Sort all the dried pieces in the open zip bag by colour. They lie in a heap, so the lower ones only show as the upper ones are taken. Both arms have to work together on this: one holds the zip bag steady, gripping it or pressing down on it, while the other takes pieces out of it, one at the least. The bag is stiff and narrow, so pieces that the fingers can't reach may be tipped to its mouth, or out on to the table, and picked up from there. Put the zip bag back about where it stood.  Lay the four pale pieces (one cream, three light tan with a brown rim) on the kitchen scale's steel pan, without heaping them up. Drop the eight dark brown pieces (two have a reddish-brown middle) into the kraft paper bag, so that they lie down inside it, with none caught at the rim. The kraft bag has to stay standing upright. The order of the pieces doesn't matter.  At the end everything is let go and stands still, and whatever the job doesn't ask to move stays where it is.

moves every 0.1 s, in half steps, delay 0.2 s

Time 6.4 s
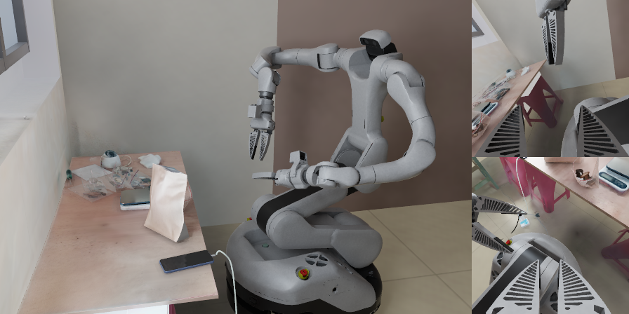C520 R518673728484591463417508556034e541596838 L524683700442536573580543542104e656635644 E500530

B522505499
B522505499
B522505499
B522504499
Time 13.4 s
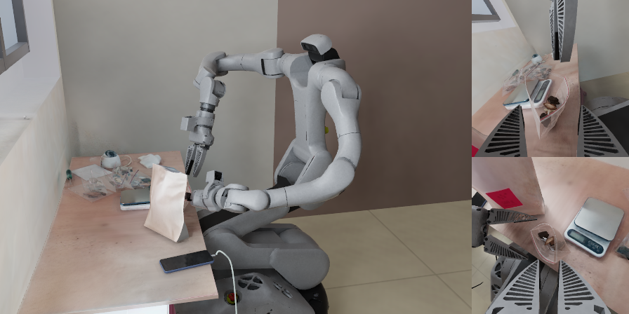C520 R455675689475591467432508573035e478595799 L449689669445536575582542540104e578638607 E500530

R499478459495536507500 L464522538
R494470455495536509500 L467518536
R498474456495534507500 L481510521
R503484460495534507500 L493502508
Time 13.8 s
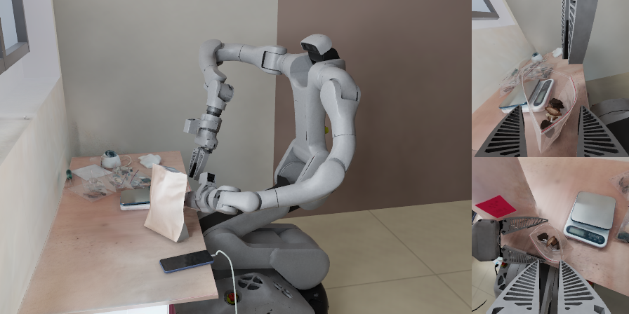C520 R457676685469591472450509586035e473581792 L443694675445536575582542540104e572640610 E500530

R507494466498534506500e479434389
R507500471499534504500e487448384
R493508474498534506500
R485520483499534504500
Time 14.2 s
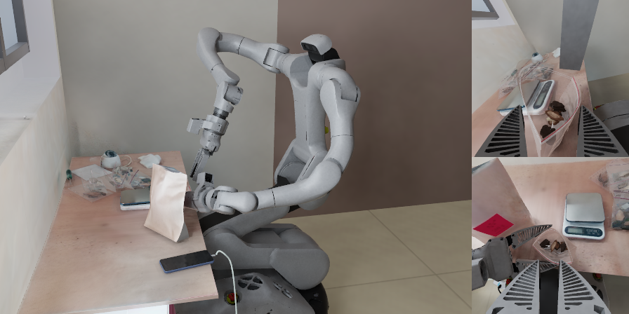C520 R457674678460589479474511596035e467569774 L441694677445536575581542540104e570641611 E500530

R488530491499530502500e498518433
R487528495499524502500e500516451
R490524498498518499500
R491522501498514499500
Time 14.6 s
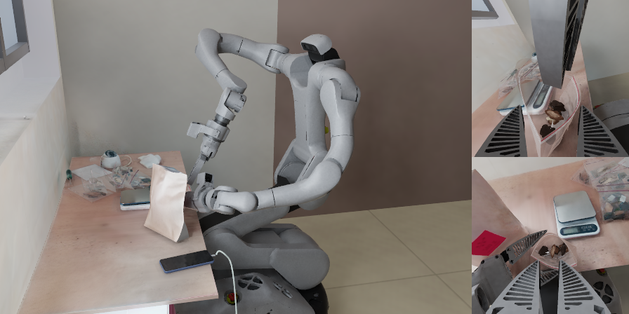C520 R454677676454588488496512599035e466568758 L441694677445536575581542540104e570641611 E500530

R496514499500510500500
R499512497501508498500
R498512499501508498500
R496512500500510500500
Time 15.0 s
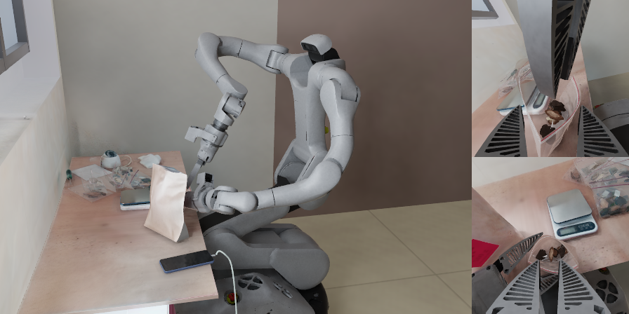C520 R451681676452587491504512599035e466571754 L441694677445536575581542540104e570641611 E500530

R496512499500510500500
R498512499498510499500
R503508499
R504504500
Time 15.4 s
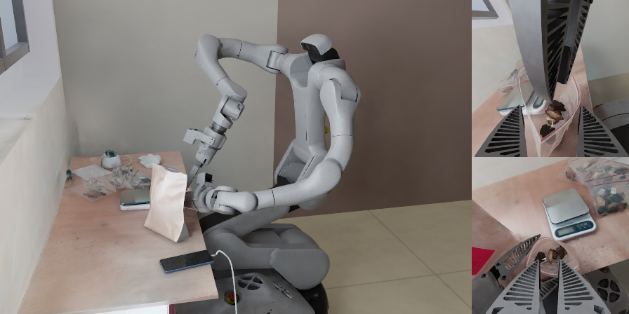C520 R449682676451587494511513599035e467573752 L441694677445536575581542540104e570641611 E500530

R503502497
R503502497
R505502498
R505502498
R503500497
hold
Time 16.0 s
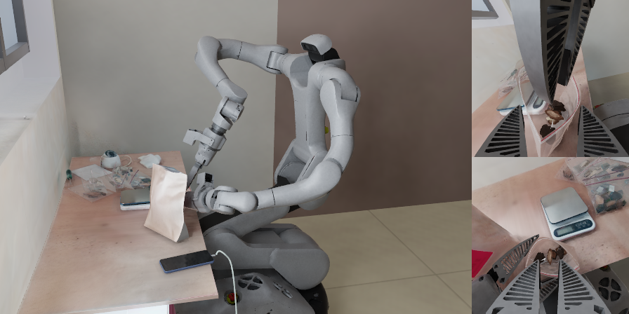C520 R449683676452587494513513598035e467574751 L441694677445536575581542540104e570641611 E500530

hold
hold
L500500500502500501495
L500500500502500501495
L500498500502500501495
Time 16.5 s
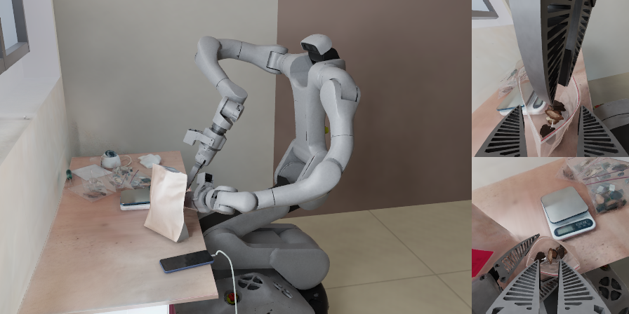C520 R450683676452587494513513598035e467574751 L441695677445536575581542540103e570641611 E500530

L500498500500500500495
L500498500500500500495
L498498499500500500495
L499500497500500500495
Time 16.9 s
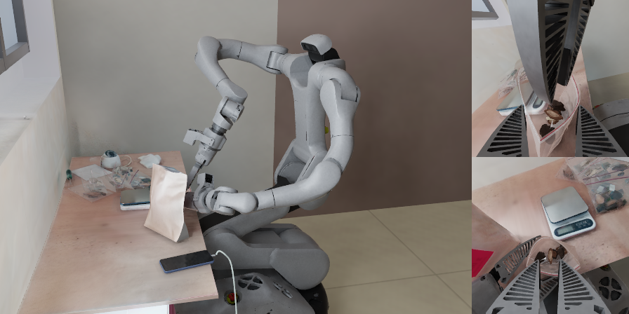C520 R450683676452587494513513598035e467574751 L441695677445536575581543540095e570641611 E500530

L501500498500500500495
L502502501500500500495
L502500501500500500507
hold
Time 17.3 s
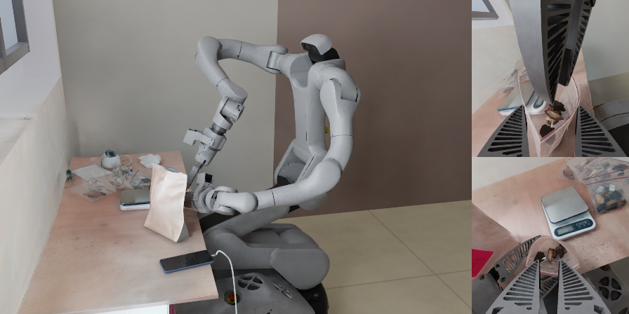C520 R450683676452587494513513598035e467574751 L441694677445536575581543540094e570641611 E500530

hold
hold
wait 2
R499504502502502507487
R499508502503504514487
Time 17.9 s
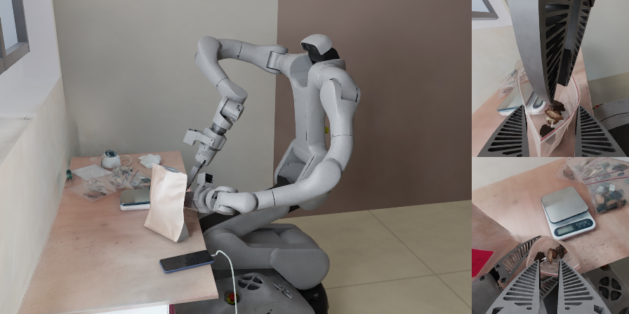C520 R450683676452587494513513598035e467574750 L441694677445536575581543539094e570641611 E500530

R496510505504506517493
R497508501504506519500
R499506504502504511500
hold
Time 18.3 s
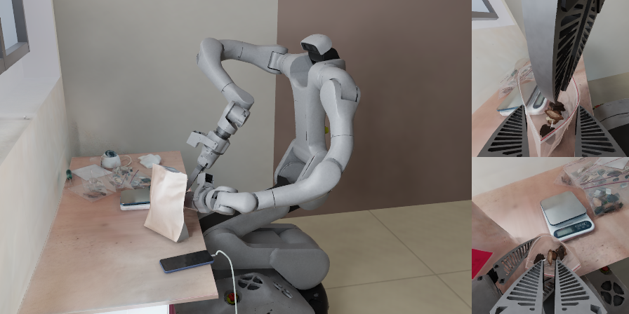C520 R449684676444583497515513598020e468575743 L441694677445536575581543539094e570641611 E500530

R496502505
R496502505
R496502505
R497500503
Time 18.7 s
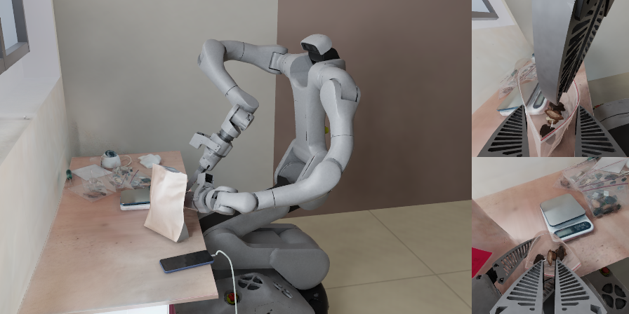C520 R450685676442581498515513598020e470575739 L441694677445536575581543539094e570641611 E500530

hold
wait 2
R496504500
R492508499
R490510498
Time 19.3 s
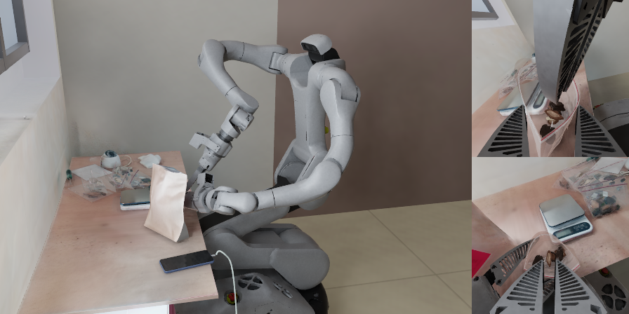C520 R449685676442581498515513598020e470575739 L441694677445536575581543539093e570641611 E500530

R490512498500502500500
R490512498
R491512496
R493512495
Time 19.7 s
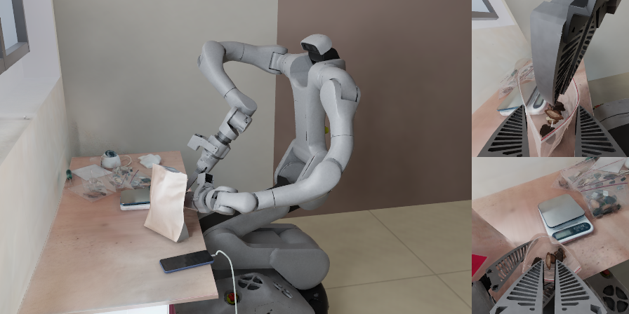C520 R447687677441581499517513598020e469577739 L441694677445536575581543539093e570641611 E500530

R493512495498500499500
R493512495
R491512496
R490512498
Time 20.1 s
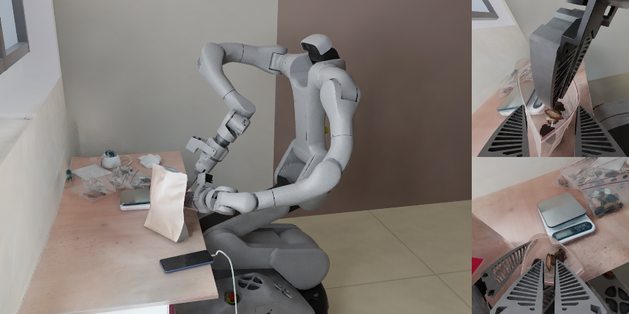C520 R446689676442581499517513598020e469579739 L441694677445536575581543539093e570641611 E500530

R490512498
R491512496
R491512496
R494508498
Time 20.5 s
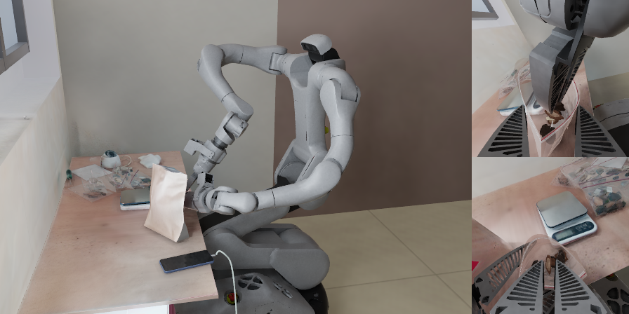C520 R444691676442581499517513598020e469580740 L441694677445536575581543539093e570641611 E500530

R494508498
R493510497
R491512496
R491512496
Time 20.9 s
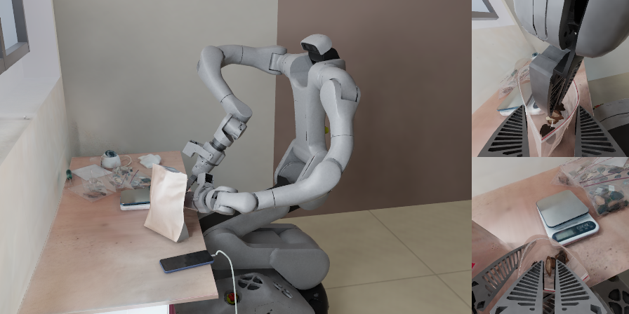C520 R443693676442581499517514598020e469581740 L441694677445536575581543539093e570641611 E500530

R493512497
R492512499
R493510497e499516508
R493508497
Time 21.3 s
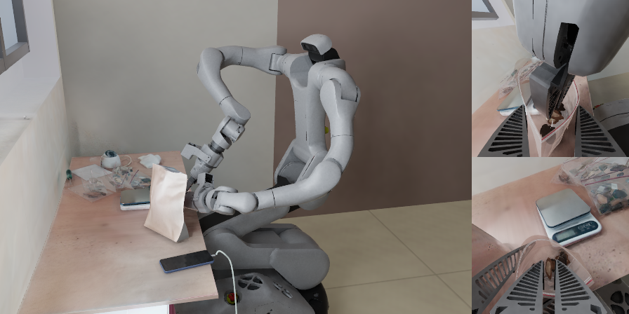C520 R441695676442581499517514598020e469583741 L441694677445536575581543539093e570641611 E500530

R497508501
R497504497
R498502495
R500500496
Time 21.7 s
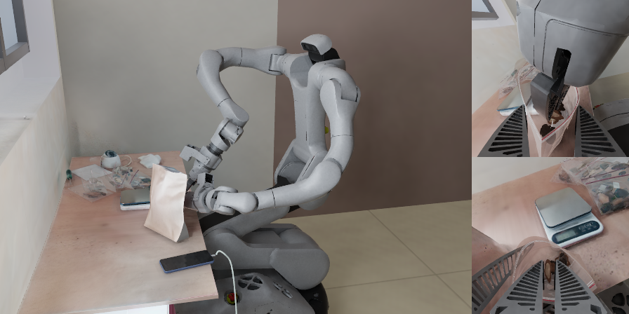C520 R440697676442581499517513598020e469585742 L441694677445536575581543539093e570641611 E500530

R500500496
R500500496
R500498496
hold
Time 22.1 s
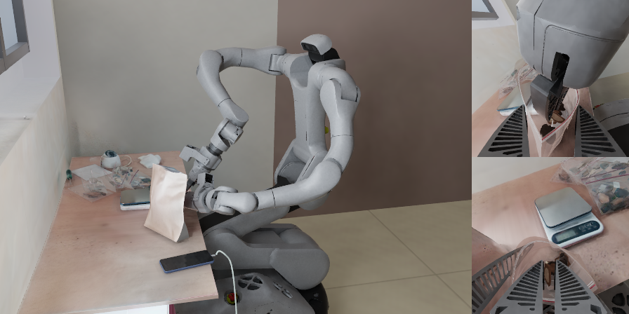C520 R440697676442581499517513598020e469585742 L441694677445536575581543539092e570641611 E500530

hold
hold
R501498498500500500495
R501498498500500500495
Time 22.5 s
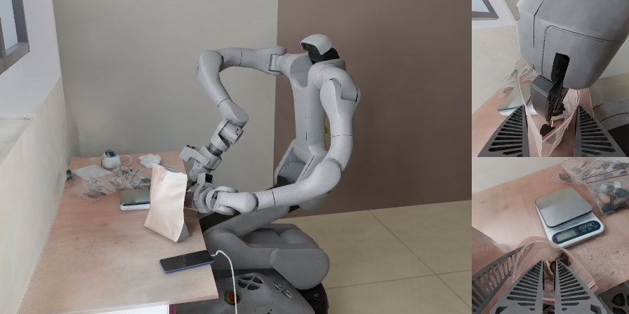C520 R440697676442581499517513598020e469585742 L441694677445536575581543539092e570641611 E500530

R501500498500500500494
R501500498500500500495
R501500498500500500495
R502500501500500500495
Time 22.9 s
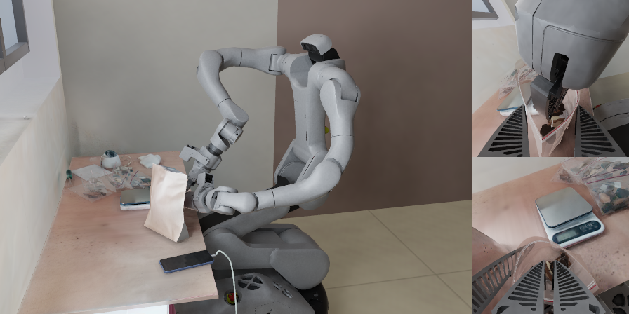C520 R440697676442581499517513598013e469585742 L441694677445536575581543539092e570641611 E500530

R502500501500500500495
hold
hold
hold
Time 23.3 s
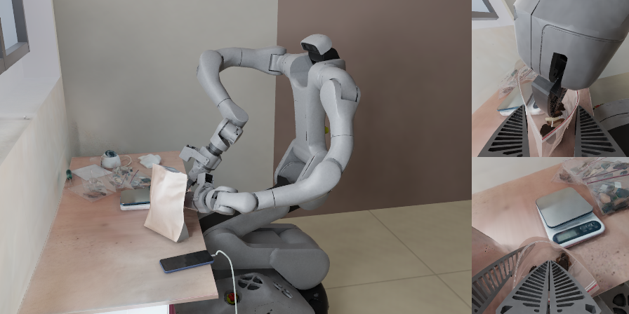C520 R440697676442581499517513598000e469585742 L441694677445536575581543539092e570641611 E500530

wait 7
R500500500500500500526
R500500500500500500526
R500500500500500500517
hold
hold
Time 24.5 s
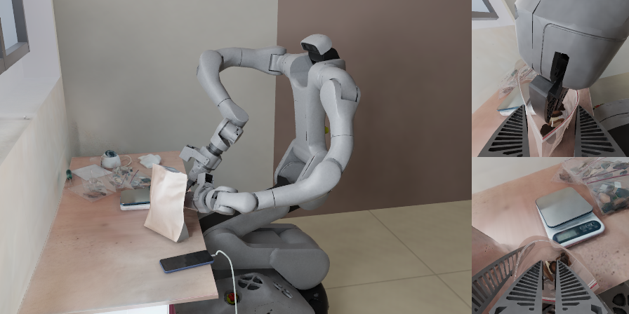C520 R440697676442581499517514598024e469585742 L441694677445536575581543539092e570641611 E500530

hold
hold
R511484500
R522470500 L500500500500500500507
R527458497
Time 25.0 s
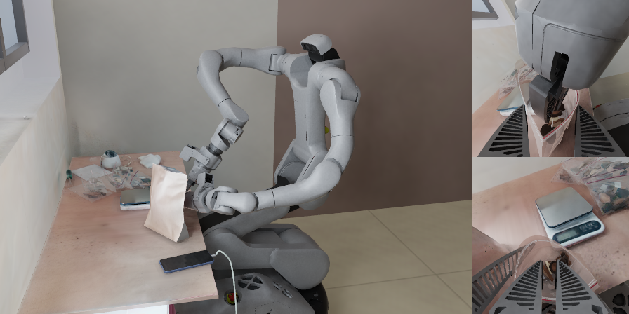C520 R440697676442581499517513598025e469585742 L441694677445536575581543539092e570641611 E500530

R529456503
R529456503 L500500500500500500507
R527456502
R513472501
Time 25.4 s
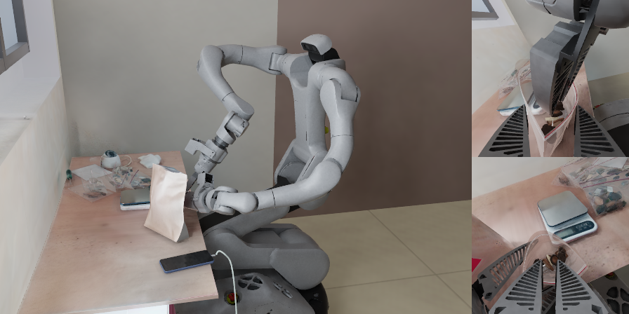C520 R446690676442581499517514598025e469580740 L441694677445536575581543539089e570641611 E500530

R502488501
hold
hold
hold
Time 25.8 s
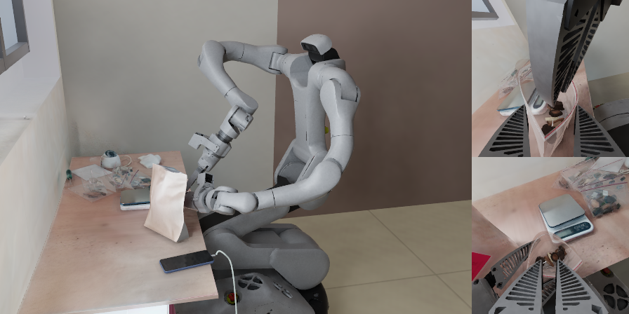C520 R449685676442581499517514598025e470576739 L441694677445536575581543540089e570641611 E500530

R500500504506494502495 L500498500500494500506
R502502505507488503495 L503496499500490500500
R503504510511480504500 L508504501500486500500
R503502510512474507500 L510508502501486498500
R503502510513472509500 L512510502501486498500
R503502508513472509500 L508506501498484499500
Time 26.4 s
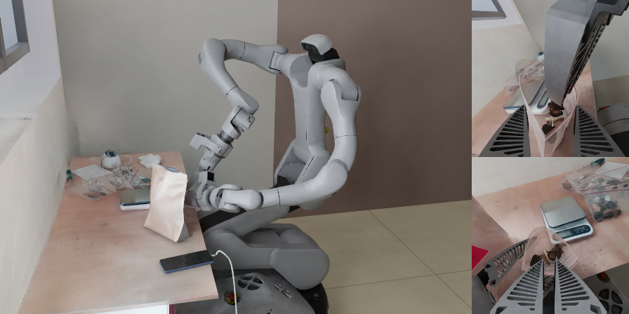C520 R449685678440580498508509599020e470573738 L441693676439535571578543546088e576643612 E500530

R504502506514472508500 L510508502498484499500
R504502506514472508500 L511506504499484497500
R503502508513472509500 L510508502499484497500
R503502508513472509500 L510506502500484500500
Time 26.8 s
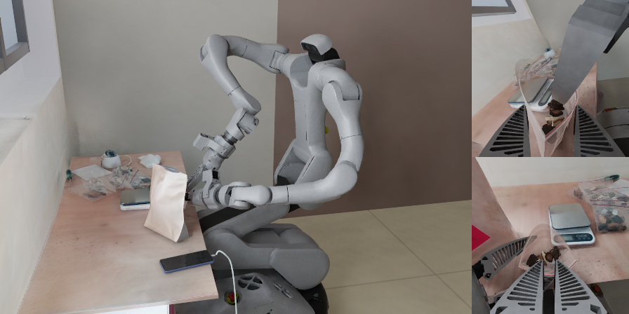C520 R450686680436577494489499599020e471568736 L442693676431535563572543555088e584645614 E500530

R503502508513472509500 L510506502500484500500
R503502508513472509500 L509504504500484500500
R503502510513472509500 L507504503500484500500
R501502509513472511500e524474466 L507504503501484498500
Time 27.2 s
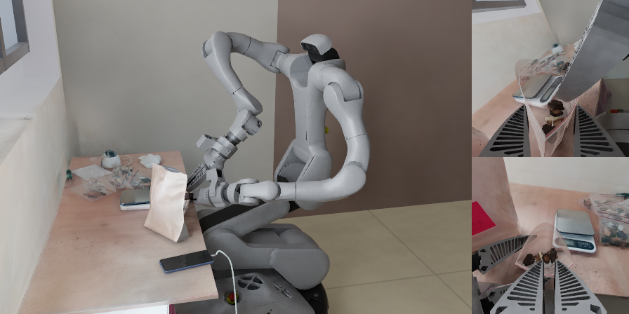C520 R450686681433573488472489595020e474563733 L443693676424535555565543563088e592647617 E500530

R502502507511478511500e524478466 L507504503501486498500
R501500503508482507500 L506504502500488500500
R499500502505490504500 L504504501498494499500
L504504501
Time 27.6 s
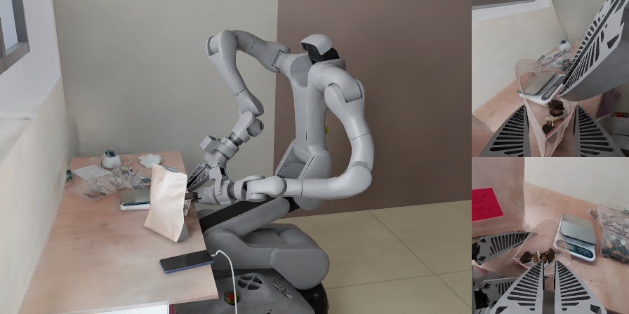C520 R451687683430570483458479588020e477559728 L444694676419535547558542569088e597649621 E500530

hold
hold
hold
hold
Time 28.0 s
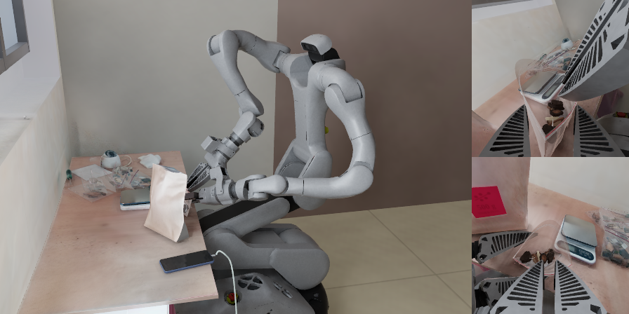C520 R451687683430569482455478587020e478558727 L444694675418535545557542570088e598649622 E500530

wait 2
R494504498499502497500
R491508496500506496500
R490508494500508496500
R494508493500508494500
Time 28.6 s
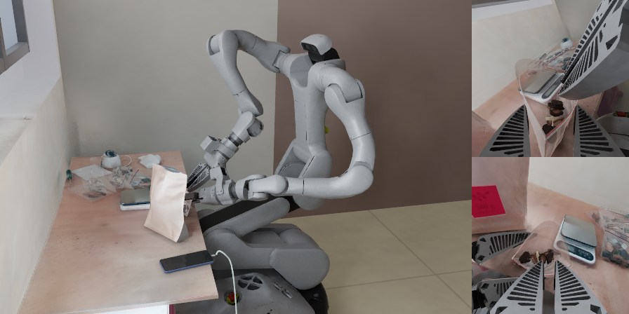C520 R450687683430569482456478587020e478558727 L444694675418536545557543570088e598649622 E500530

R493510495498508493500
R494510493498510493500
R494512493498510493500
R494510493500508494500
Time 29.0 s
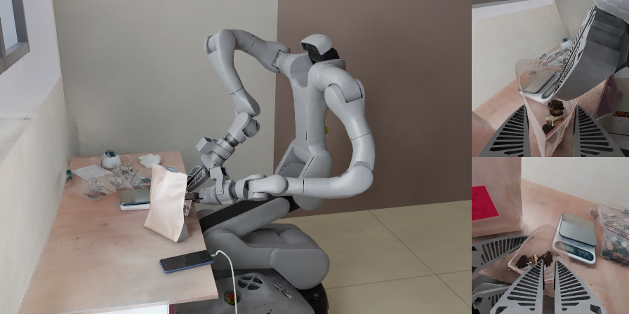C520 R448688683432572486460479589020e476559730 L444694676418536545557543570088e598649622 E500530

R495510496500508494500
R494510493498508493500
R496510494498508493500
R496510494500506496500
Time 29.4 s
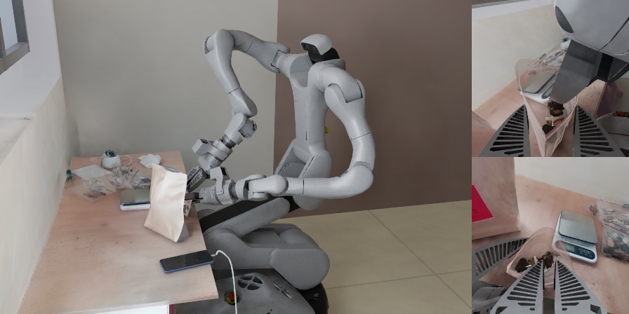C520 R446690682433574490464480591020e475560732 L444694676418536545557543570088e598649622 E500530

R495512496
R497514497
R496516499
R494516500
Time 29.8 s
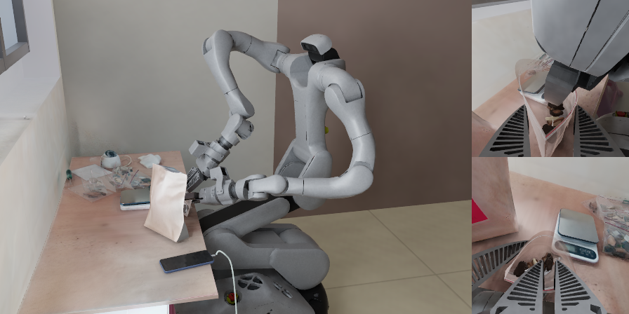C520 R444691681435575492466480592020e474561733 L444694676418536545557543570088e598649622 E500530

R494516500
R496512499
R497512497
R495514496
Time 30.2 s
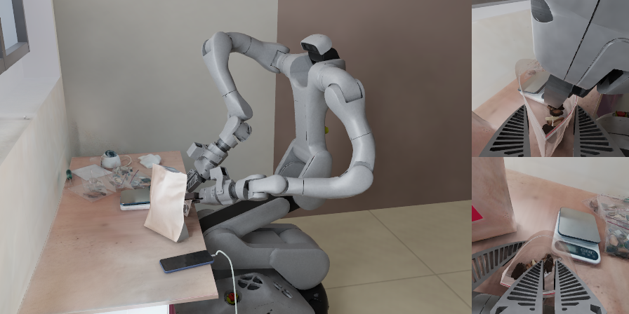C520 R442693681435575492467481592020e473563733 L444694676418536545557543570087e598649622 E500530

R494516498
R495514496
R495514496
R495514496e495516509
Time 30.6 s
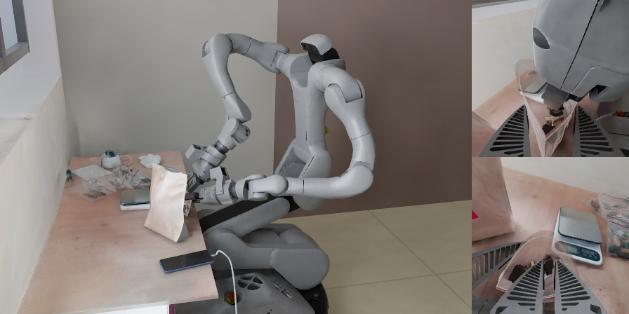C520 R441695681435575492467481592020e473565733 L444694676418536545557543570087e598649622 E500530

R496512499e495514509
R497512503
R497510501
R498508499
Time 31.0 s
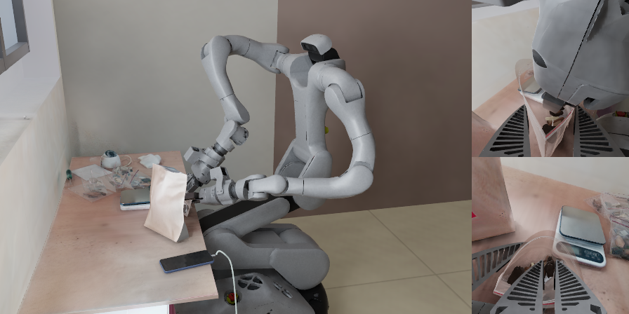C520 R439697680435575492466481592020e472567734 L444694676418536545557543570087e598649622 E500530

R501506498
R501506498
R501504498
R503504499
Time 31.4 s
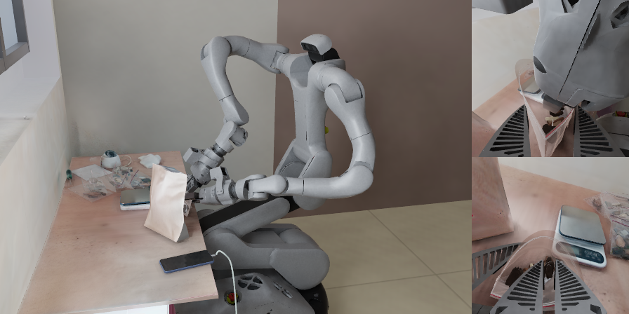C520 R439698680435575492466480592020e472567734 L444694676418536545557543570087e598649622 E500530

R503504499
hold
hold
hold
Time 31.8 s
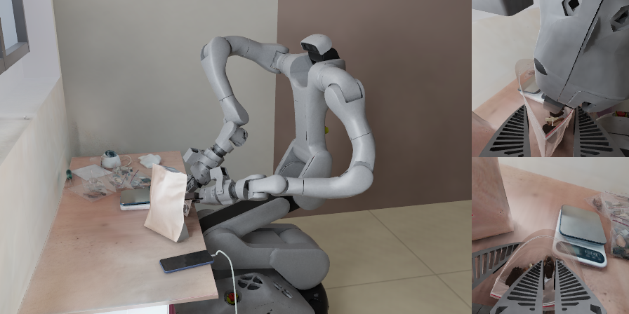C520 R439698680435575492466481592020e472567734 L444694676418536545557543570087e598649622 E500530

hold
R500500500500500500495
R500500500500500500495
R500500500500500500494
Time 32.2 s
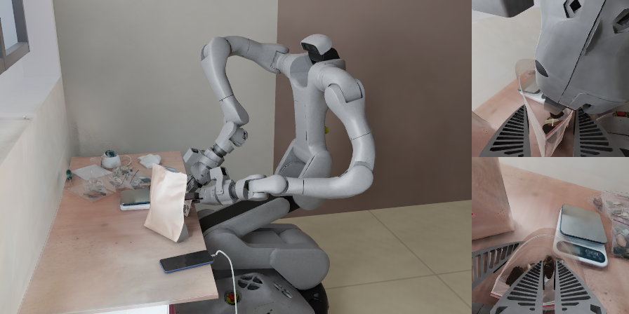C520 R439698680435576492466481592019e472568734 L444694676418536545557543570087e598649622 E500530

R500500500500500500495
R500500500500500500495
R500500500500500500495
R500500500500500500495
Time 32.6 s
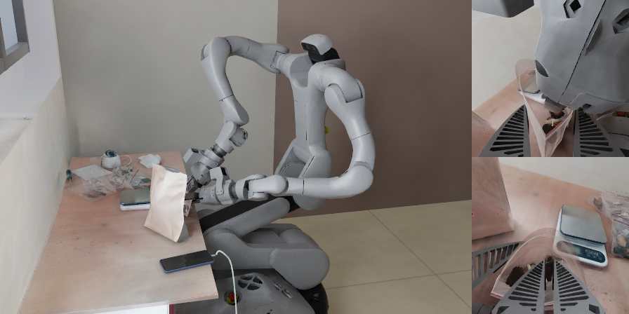C520 R439698680435576492466481592014e472568734 L444694676418536545557543570087e598649622 E500530

R500500500500500500507
R499500502500500500495 L500500500502500501506
R500500500500500500495
R500500500500500500495
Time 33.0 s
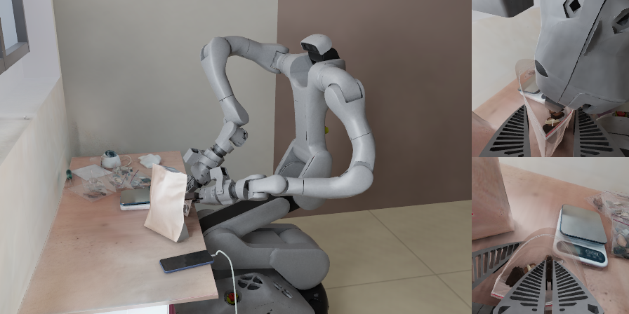C520 R439698680435576492466481592009e472568734 L444694676418536545557543570087e598649622 E500530

R500500500500500500507
hold
R513484501
R525470503
